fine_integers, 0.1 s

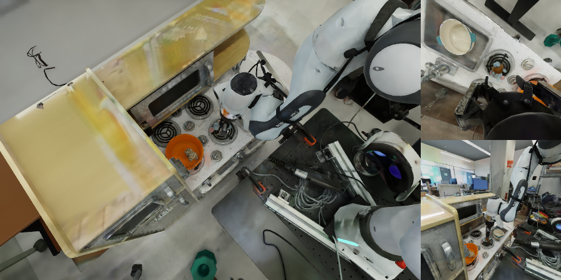R 559 52 111, 12 0 -99, -57 82 -7, 78. Camera 306 333 973, 25 -20 -95, -63 -78 0
55926,5236,11097,-9189,28813,-543,7758

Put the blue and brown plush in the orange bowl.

56056,5227,7640,-9185,28812,-514,7751
